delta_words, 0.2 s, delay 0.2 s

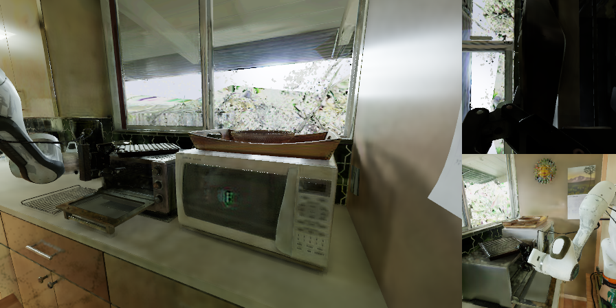R -499 181 857, 72 5 69, -3 100 -4, 89. Camera 422, 0 18 98, 100 0 0

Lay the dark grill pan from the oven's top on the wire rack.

R left 29 down 9 near 24 tipleft 1
